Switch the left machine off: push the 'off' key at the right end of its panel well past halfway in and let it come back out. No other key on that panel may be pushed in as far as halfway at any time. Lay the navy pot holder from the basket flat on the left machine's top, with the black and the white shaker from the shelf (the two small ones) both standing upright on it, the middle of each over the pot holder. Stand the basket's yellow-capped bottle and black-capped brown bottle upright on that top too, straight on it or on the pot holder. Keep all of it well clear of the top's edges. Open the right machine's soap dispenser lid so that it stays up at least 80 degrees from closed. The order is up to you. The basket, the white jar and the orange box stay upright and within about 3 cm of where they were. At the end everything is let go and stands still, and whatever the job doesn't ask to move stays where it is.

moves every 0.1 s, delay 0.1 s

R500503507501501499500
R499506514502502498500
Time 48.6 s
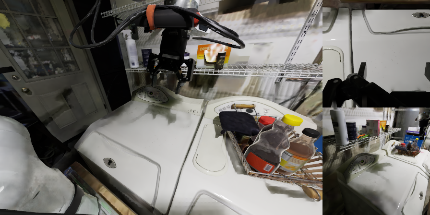C531 R500533331476596486416486552088e423454268

R499515535505504494489
R498524555508506490489
R495532573510509488481
R493536582511510487490
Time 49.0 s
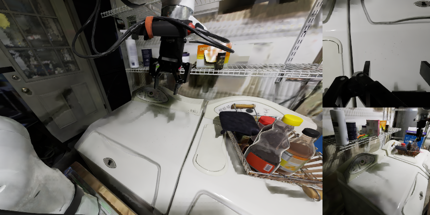C531 R501537340482598491416489553076e423454269

R493538586512511486481
R494538586513512486489
R495538586513512486480
R495538585513512487490
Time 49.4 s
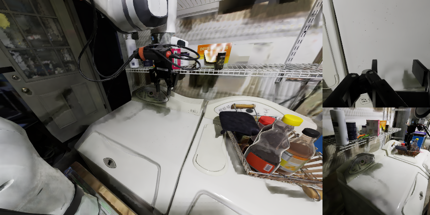C531 R499548365497600503420496560057e425454274

R496538586513512487480
R497538586513511486489
R499538586513511485481
R499538586512511485489
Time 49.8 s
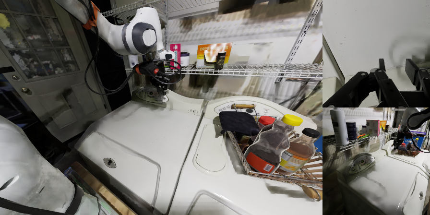C531 R498559390512598516426498567037e429455285

R499538587512511485481
R501537590513511485489
R502535591513510486481
R503535591513510487489
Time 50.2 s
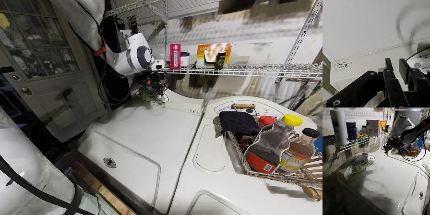C531 R496570413530592525433502574017e435459301

R505530581512509489485
R507525573511508490493
R508517557508506492493
R508510544506504493500
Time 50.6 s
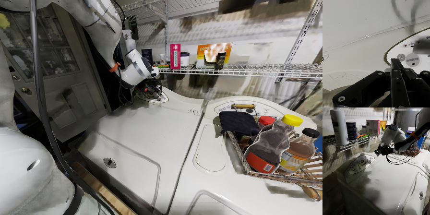C531 R495580433542586530440501580001e439467317

R508503529505503495500
R508498518503502496500
R507496511503501498500
R506495508
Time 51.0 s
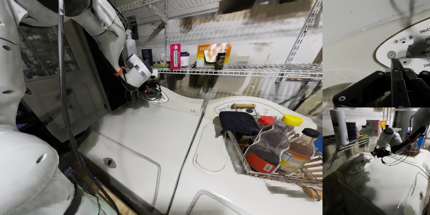C531 R495583440545583532442501581000e439471324

R505496507
R504496507
R503497506
R501499505
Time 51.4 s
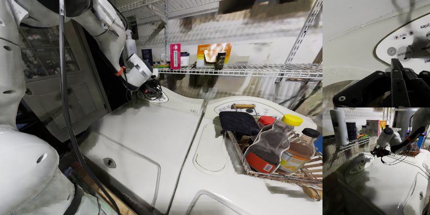C531 R496582441546582533442500582000e439471324

R500501503
hold
hold
hold
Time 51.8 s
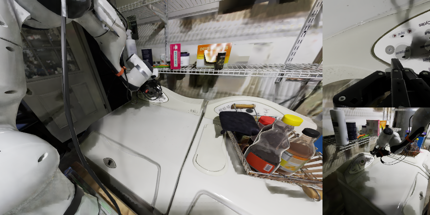C531 R496582442547582533442500582000e439472325

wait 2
R502506498
R504513496
R506523495
R507532493
R506530496
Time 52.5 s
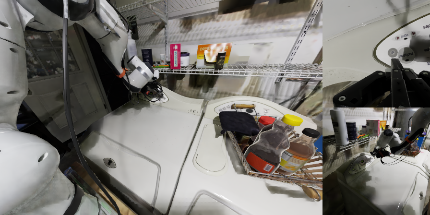C531 R498585441547582534442500581000e440473326

R506525499
R505515504
R505508507
R504505509
